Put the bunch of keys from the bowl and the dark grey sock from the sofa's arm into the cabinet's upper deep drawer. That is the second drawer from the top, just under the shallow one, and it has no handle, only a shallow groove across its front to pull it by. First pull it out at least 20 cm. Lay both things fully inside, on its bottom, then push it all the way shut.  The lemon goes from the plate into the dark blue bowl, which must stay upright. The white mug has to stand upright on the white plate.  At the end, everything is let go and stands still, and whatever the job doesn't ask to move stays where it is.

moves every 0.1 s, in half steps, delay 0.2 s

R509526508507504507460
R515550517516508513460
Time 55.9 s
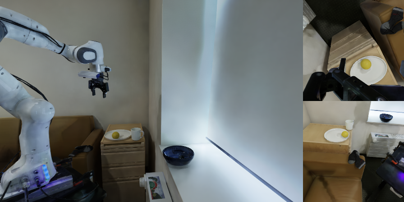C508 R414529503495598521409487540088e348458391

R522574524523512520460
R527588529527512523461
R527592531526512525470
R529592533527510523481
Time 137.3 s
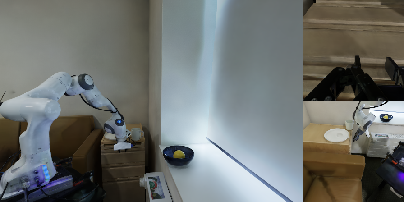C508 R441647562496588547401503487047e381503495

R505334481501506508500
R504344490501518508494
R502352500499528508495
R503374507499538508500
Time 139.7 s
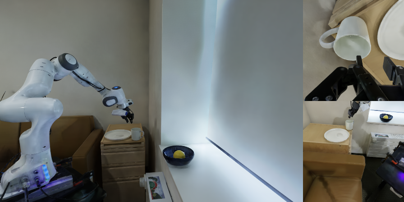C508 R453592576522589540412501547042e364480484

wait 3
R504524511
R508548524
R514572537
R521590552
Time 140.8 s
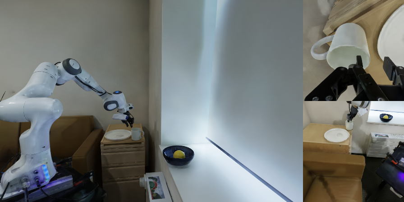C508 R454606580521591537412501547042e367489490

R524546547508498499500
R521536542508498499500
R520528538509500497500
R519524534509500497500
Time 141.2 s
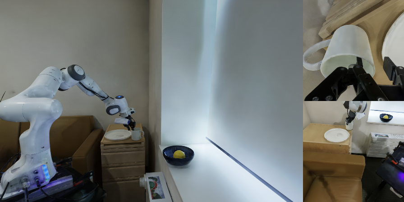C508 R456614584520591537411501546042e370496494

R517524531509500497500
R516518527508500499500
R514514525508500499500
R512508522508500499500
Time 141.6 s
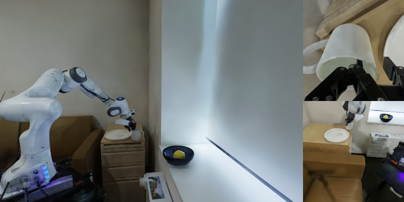C508 R457617585520591537411501546042e371499496

R511504520508500499500
R511504520508500499500
R508502514508500499460
R505500505507500497460
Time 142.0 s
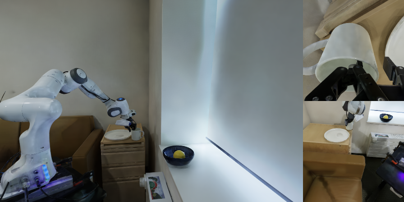C508 R457617586520591537411500546042e372500496

R502498498505498497461
R498496498502498498471
R498498498502498498481
R499498496500498498490
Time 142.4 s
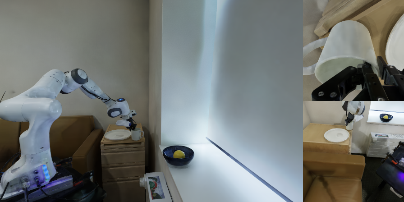C508 R458617587521590539412500547010e373501496

R495500495500498500491
R495500495500498500491
R495500495500498500491
R495500495
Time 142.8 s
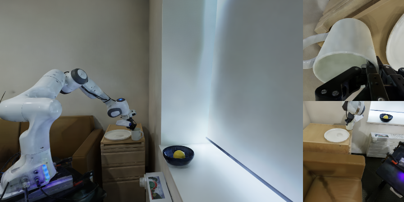C508 R458617587521589540411500547008e373501496

R495500495
R488466498
R482432501
R460414511500498502492
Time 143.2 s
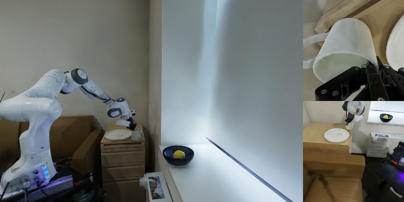C508 R458617587521589540411501546008e372500496

R442400520500496502492
R427416526500496502492
R419440525498494502492
R417464522496494501492
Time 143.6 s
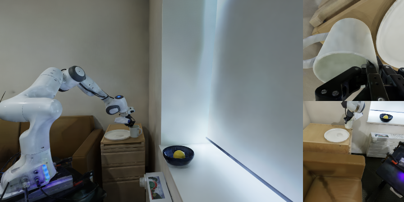C508 R451608591520589542410500543008e368496494

R421478521496494499492
R425482524496496499492
R429480526496496499492
R430476531498496498492e471486491
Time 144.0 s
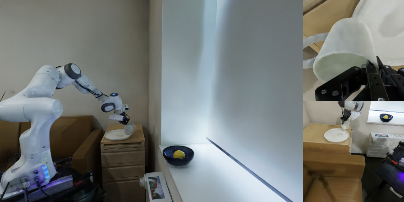C508 R437607596516589543407499538008e362493493

R431476533498496498492e473488491
R431476535498496498492
R429474537500496498492
R428474540501494496492
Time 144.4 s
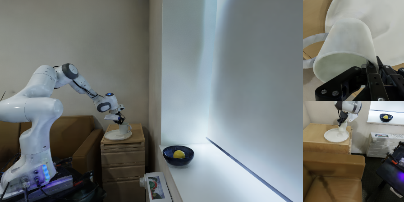C508 R425607600514590542406499533008e357493493

R432476543503496496492
R453476537
R475494530503500496492
R492508525
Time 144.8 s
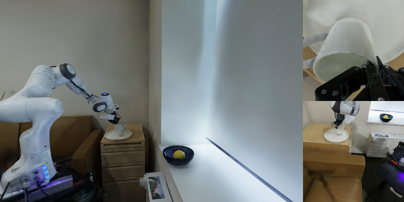C508 R412607604512590543404498529008e354493492

R502516523
R508516522501502494492
R512514524501504494492
R516512525503504494492
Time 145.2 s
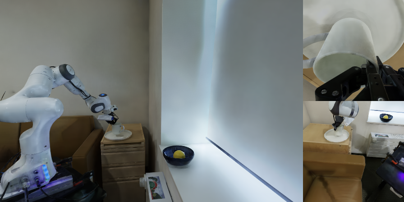C508 R409610604511590542404498528008e352494493

R518508527503504494492e514522513
R518506527505504497492
R518506527505504497492
R518504525503504496492
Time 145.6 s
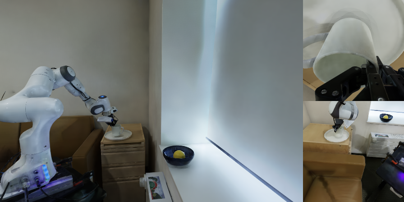C508 R408614604511590542404499528008e353496494

R518504525503502494492
R516504523
R515504521
R515504519
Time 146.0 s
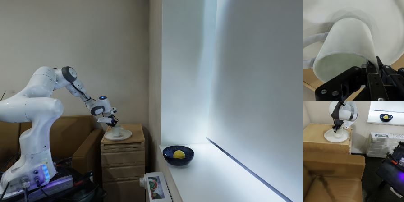C508 R409615605511590543404498529008e354496494

R515504519
R515504519
R515504519
R515504517
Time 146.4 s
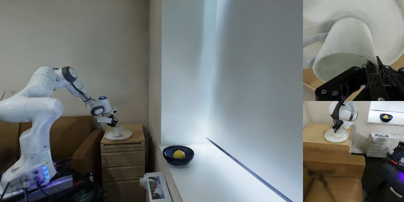C508 R409615605512589543404499529008e354497494

R512502512
R507502507
R504502501
hold
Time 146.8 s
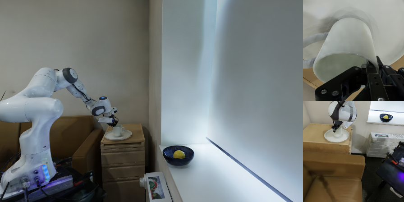C508 R411615607513589544404500529008e355498495

R501502496
R501502496
R501502496498502500534
R501502496498500500534
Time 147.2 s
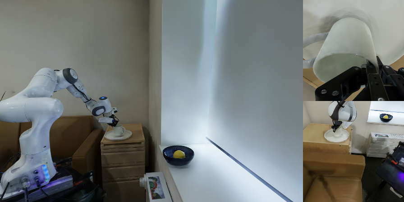C508 R411615608513589544404500529008e355499495

R499502496498500500533
R498498498500500500523
R492468486500500502514
R488442476500500502505
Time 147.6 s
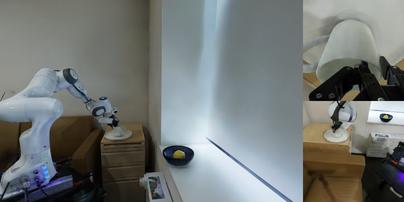C508 R411616607514589543404501530037e355499495

R480414460
R471394442
R467396433497498506500
R463406429497498508500
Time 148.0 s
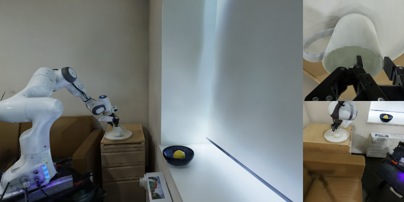C508 R412608607517588544405503530042e353495493

R466438437496498510500
R473468447494498509500
R477488457495498507500
R482496464495498505500
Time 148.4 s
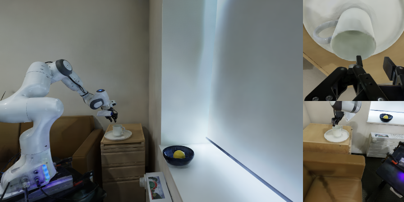C508 R410597602516588545405502530042e351486488

R483498471495498505500
R482496475497498506500
R485492479
R488490486
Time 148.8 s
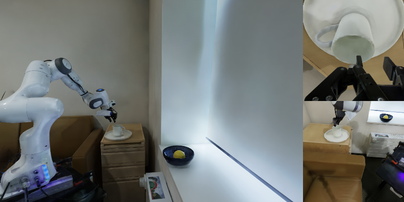C508 R409597600515589544405502530042e351484486

R493492493
R496496497
hold
R502504502
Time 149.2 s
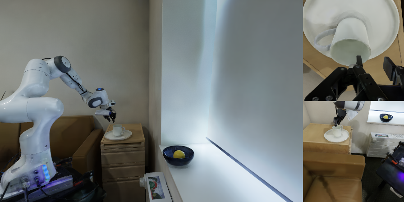C508 R408596598513589543405499530042e351482484

R504506503
R503504505
R503504505
R503504505
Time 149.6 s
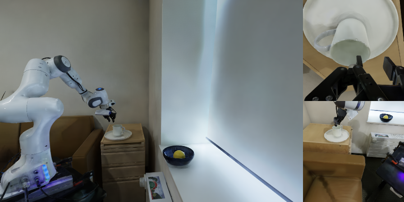C508 R408596597513589543404500529042e351481484

R503504505
R503504505
R503504505
R503504505
R503504505
R501502506
R501500506
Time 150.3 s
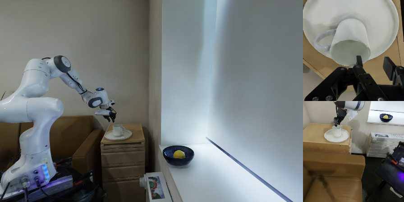C508 R408596597513589543404500529042e351481484

R501498506
R501498506
R501498504
hold
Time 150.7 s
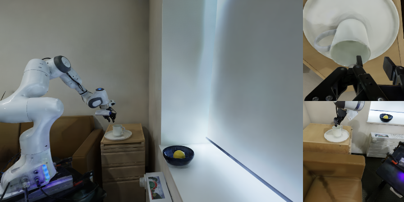C508 R408596598513589543404500529042e351482484

hold
hold
hold
hold
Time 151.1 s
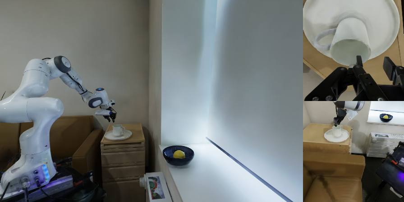C508 R408596598513589543404500529042e351482484

hold
hold
hold
hold
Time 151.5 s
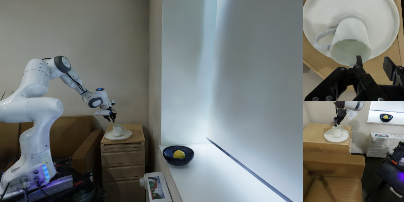C508 R408596598513589543404500529042e351482484

hold
hold
hold
hold
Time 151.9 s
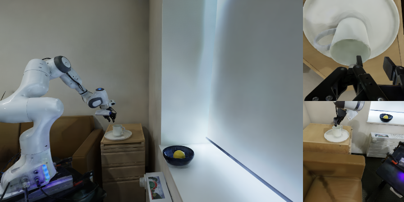C508 R408596598513589543404500529042e351482484

hold
hold
hold
hold
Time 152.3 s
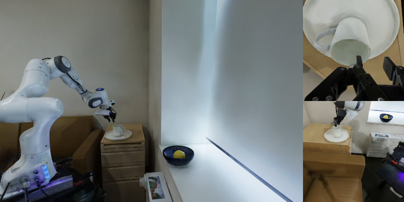C508 R408596598513589543404500529042e351482484

done
